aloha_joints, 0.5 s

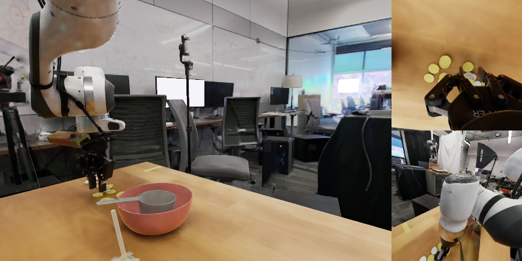R joints -21 59 57 -109 -66 128 55, 510 325 27, 0 1 -100, -27 96 1, 39. Camera 260 -366 285, 69 71 -14, 72 -69 -2
[-0.368, 1.034, 0.993, -1.901, -1.152, 2.235, 0.956, 0.46]

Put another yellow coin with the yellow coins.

[-0.360, 1.047, 0.982, -1.894, -1.160, 2.235, 0.960, 0.47]
